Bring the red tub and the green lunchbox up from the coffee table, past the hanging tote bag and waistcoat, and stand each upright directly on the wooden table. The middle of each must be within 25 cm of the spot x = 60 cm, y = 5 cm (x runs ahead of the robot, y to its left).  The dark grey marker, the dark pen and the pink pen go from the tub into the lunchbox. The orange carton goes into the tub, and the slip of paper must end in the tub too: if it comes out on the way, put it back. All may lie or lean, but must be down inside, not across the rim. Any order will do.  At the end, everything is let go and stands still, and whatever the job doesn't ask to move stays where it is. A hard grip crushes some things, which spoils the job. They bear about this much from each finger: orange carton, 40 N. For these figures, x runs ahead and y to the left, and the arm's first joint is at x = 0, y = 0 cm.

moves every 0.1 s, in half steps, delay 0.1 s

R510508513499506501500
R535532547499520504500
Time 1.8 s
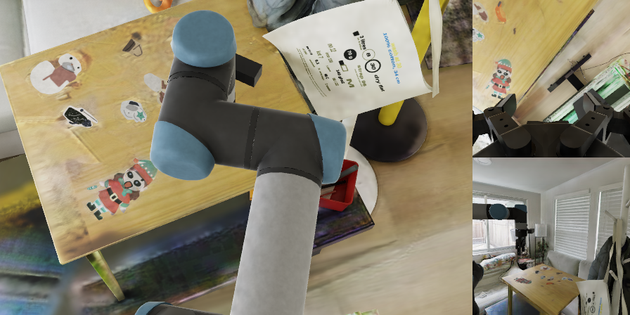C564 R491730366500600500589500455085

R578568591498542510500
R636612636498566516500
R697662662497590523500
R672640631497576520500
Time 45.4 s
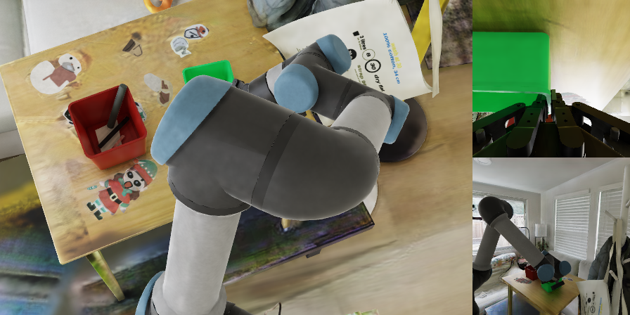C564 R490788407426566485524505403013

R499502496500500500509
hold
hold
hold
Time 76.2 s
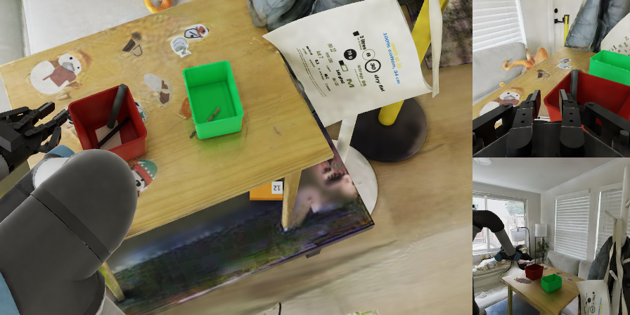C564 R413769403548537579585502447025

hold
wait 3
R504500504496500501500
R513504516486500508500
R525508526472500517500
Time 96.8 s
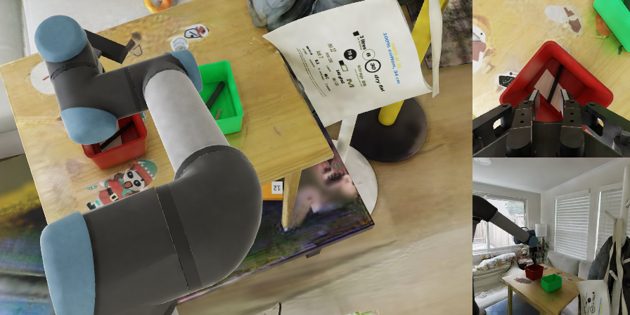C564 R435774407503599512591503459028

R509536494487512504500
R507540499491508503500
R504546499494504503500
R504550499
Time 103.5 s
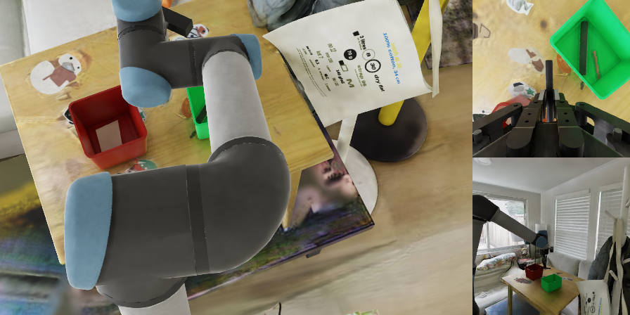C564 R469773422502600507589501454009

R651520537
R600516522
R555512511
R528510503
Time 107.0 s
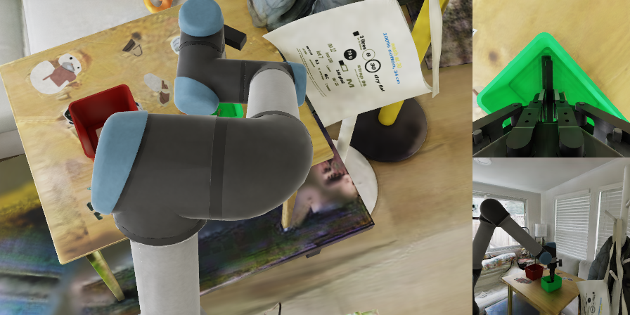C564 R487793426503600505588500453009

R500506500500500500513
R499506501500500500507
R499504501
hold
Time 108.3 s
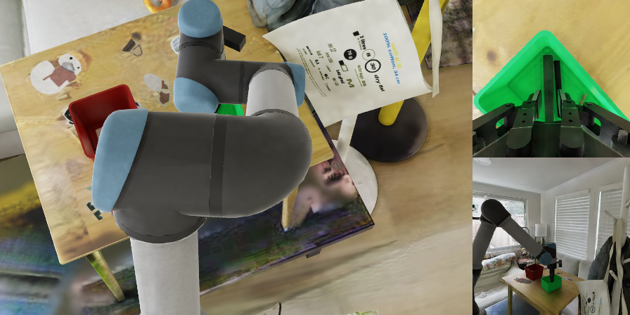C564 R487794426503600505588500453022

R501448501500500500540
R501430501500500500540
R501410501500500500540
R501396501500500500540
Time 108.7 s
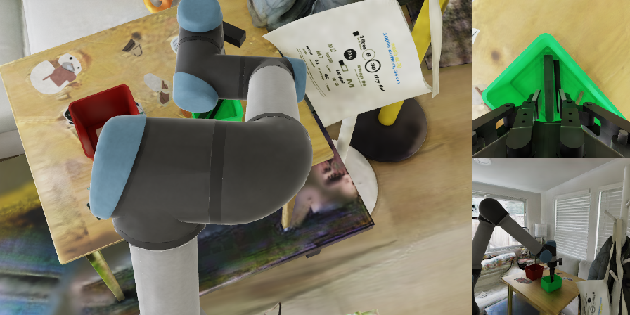C564 R487788426503600504588499453035

R501398501501500499540
R501404501503500500526
R501422501503500500513
R501436501503500500512
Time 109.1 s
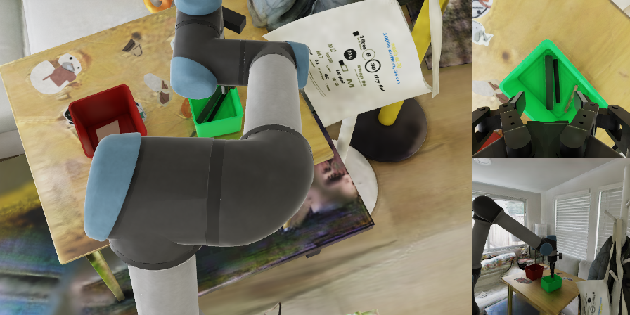C564 R487777426503600504588499453073

R501456501
R501470501
R501480501
R501488501
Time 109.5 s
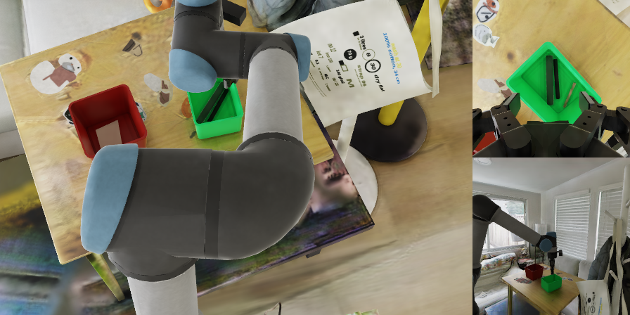C564 R487773426503600505588500453075

R501492501
R501496501
hold
hold
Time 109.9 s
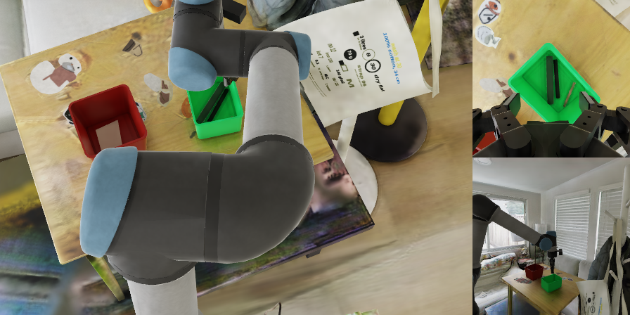C564 R487772427503600505588500453075

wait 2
R518504502497504503500
R566506502494518508500
R633510502493538518500
R704512494491560528500
R762512482491578537500
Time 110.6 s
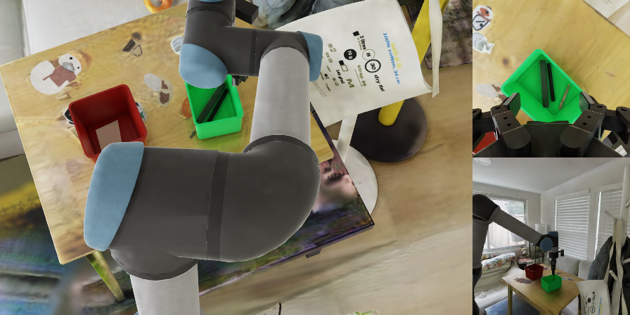C564 R497772427499600503583503445075

R718510480493566530500
R734508465495572532500
R731506450497572534500
R723502442500572534500
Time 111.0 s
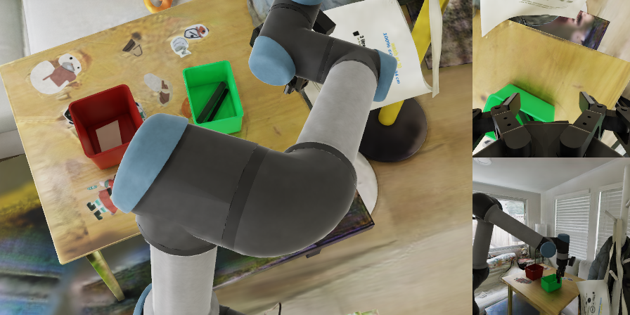C564 R526773425486599503562511422075

R685502446500560528500
R626500458500542520500
R574500473500526511500
R537502483500514506500
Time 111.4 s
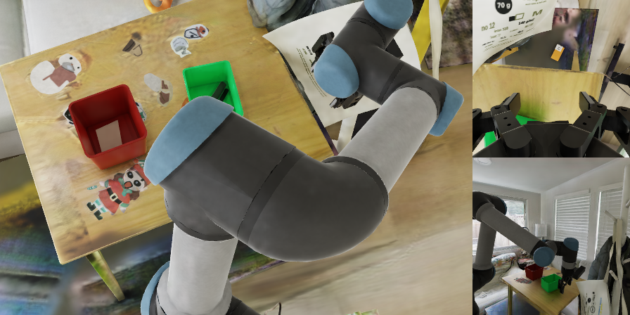C564 R547773419477597508541517410075

R516502490500508503500
R506502494
R501502496
hold
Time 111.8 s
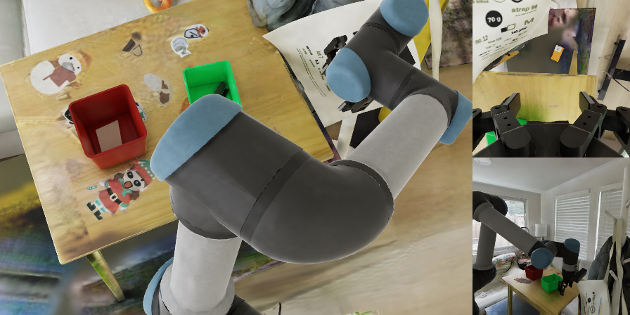C564 R549773418476597508538517409075

hold
R506514500497500503500
R527548502496506507500
R557602501490512515500
R589668494484522524500
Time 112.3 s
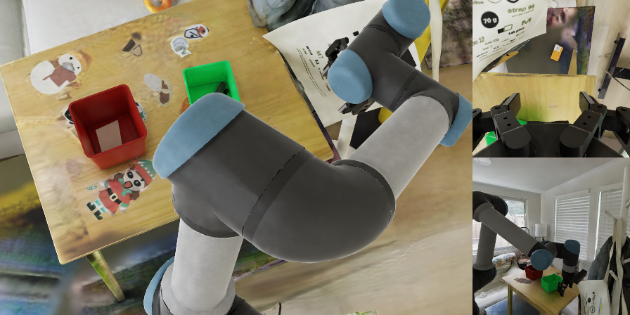C564 R551776418474596508536517408075

R618732480478530532500
R598698480481524527500
R605738462481530532500
R600772439478534538500
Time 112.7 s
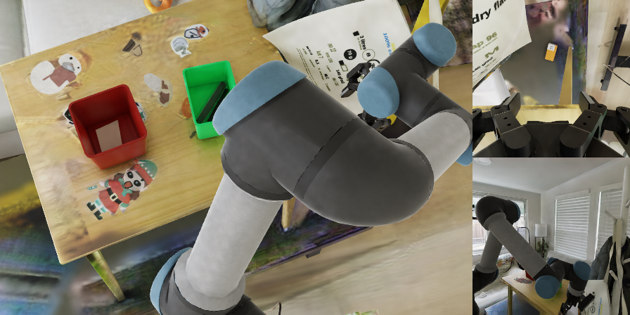C564 R563800416463593504524513404075

R577724447483528531500
R572756424481534535500
R546690441487524527500
R538720421485530531500
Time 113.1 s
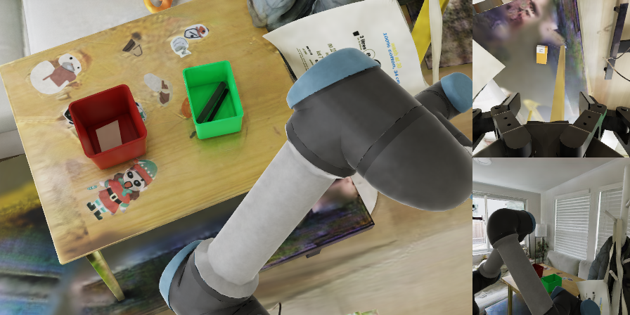C564 R573829408451587502509508401075

R525738406485532534500
R515694421488526528500
R504696415488526528500
R492674421490524527500
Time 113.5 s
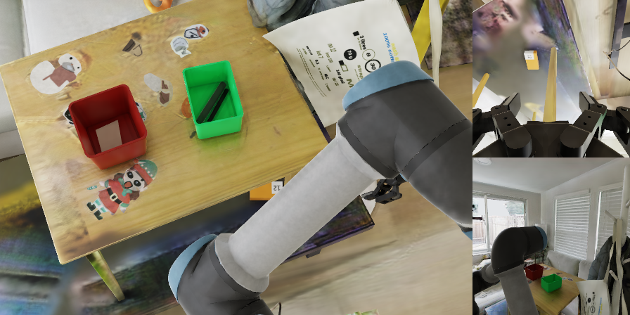C564 R576854399441581504496503400075

R488642433493520521500
R489602452496514516500
R492564472497508508500
R496536484499504504500
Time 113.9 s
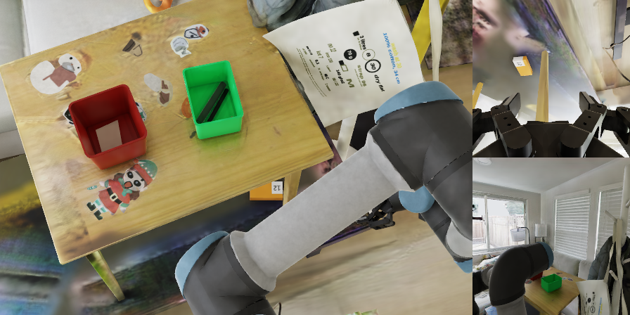C564 R575869391435576507488499401075

R497520491
R499512496
R499508499
R499506499
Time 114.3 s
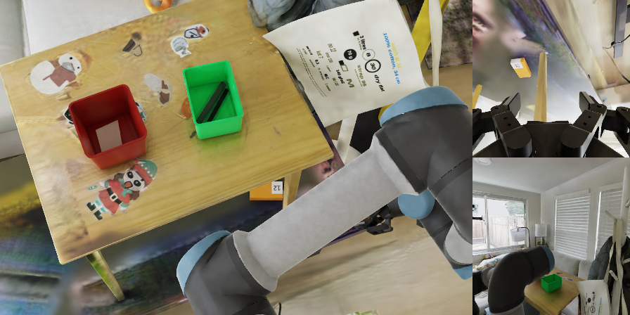C564 R575871390434575507488499401075

hold
hold
hold
hold
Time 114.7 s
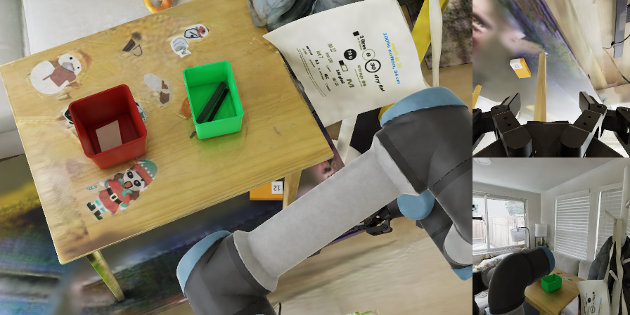C564 R575872390434575507488499401075

R500504508499498501500
R495522527500494503500
R485550556500490506500
R471582587500482508500
R451614618498476510500
R426642639497470511500
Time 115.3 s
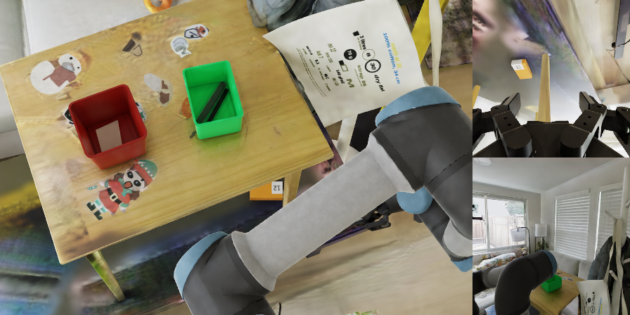C564 R574879397432574504493498400075

R401662650497466514500
R374676651497464514500
R394636615497472511500
R379636602496474510500
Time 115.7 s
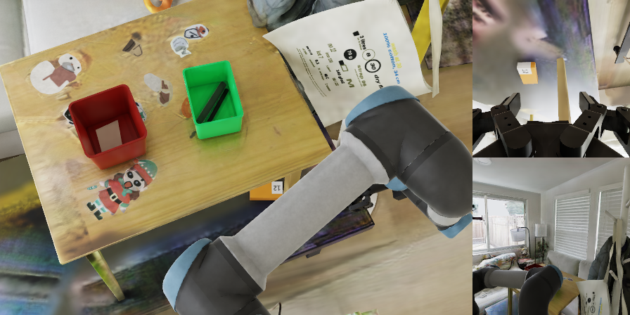C564 R563898415429570493507497400075

R370630588496474510500
R363628578496474510500
R369616563496476510500
R392590547496482507500
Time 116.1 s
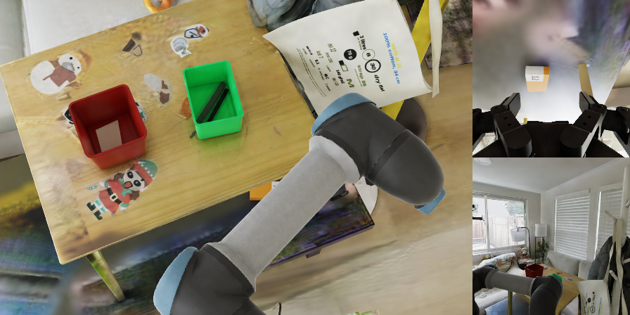C564 R548914425427567485517496402075

R425558529497488506500
R455534516497494503500
R474516508
R484508504
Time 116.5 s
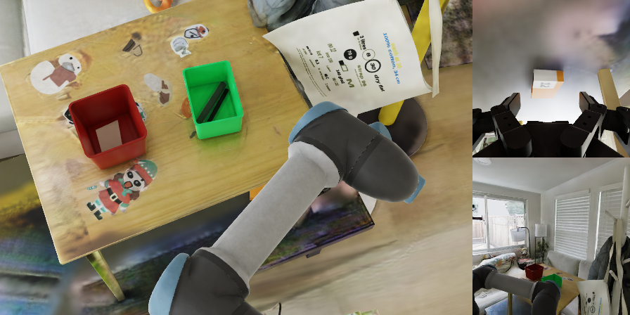C564 R540921429427565480522495403075

R490502501
R493500501
R494500500
hold
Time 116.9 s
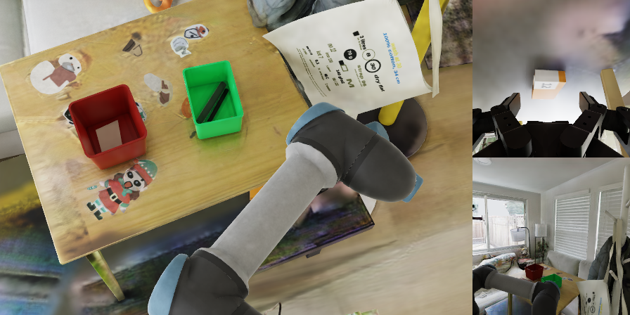C564 R539921429427565480522495403075

hold
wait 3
R493510499
R486518497501502501500
R480528494
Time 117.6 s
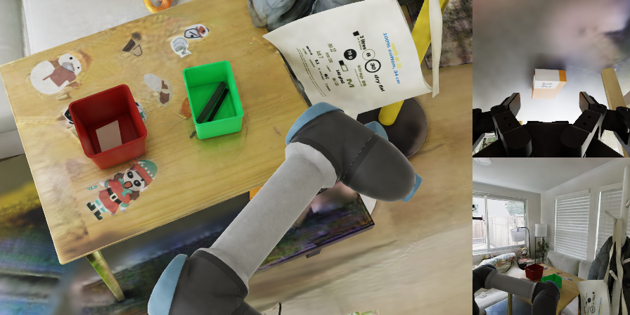C564 R538921429427565480522495403075

R476534495504504501500
R479532496
R476530495
R472530494
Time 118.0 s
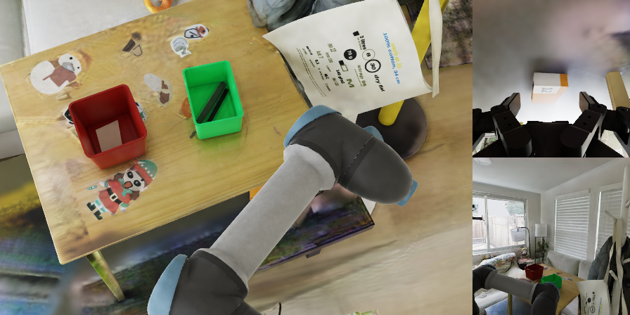C564 R536925428426565482521496402075

R468530493
R465532493
R473526493
R477522494
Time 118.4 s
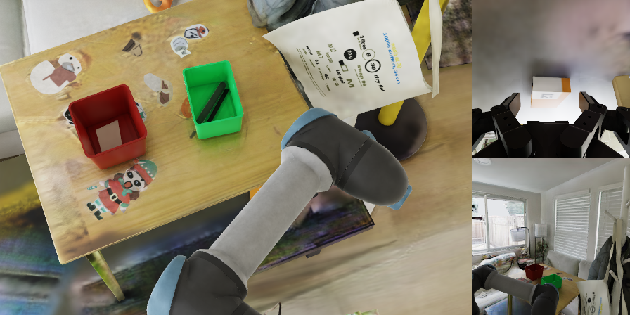C564 R532929427426565482520497402075

R482518496
R486514497
R487512498
R492508500
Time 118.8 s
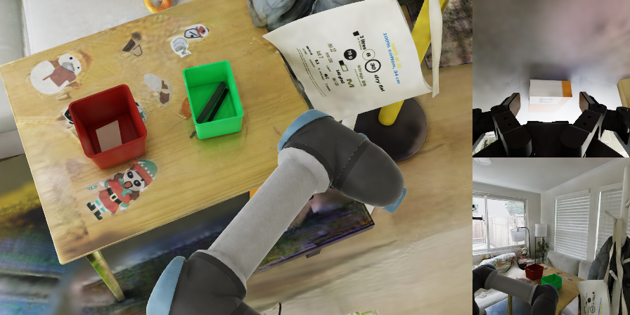C564 R529931427426565482520497402075

R496504501
R499502501500500500460
R501502501500500500460
R501502501500500500460
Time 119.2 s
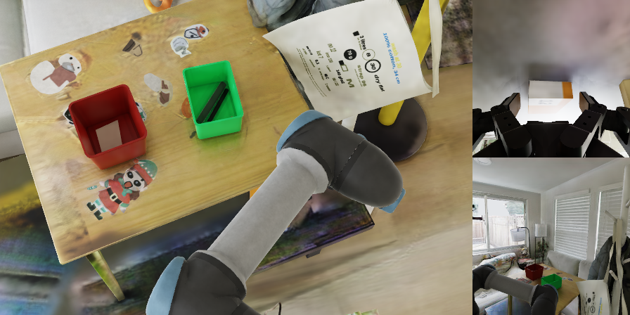C564 R529931427426565482520497402075

hold
R500500500500500500467
R500500500500500500478
R499500499500500500479
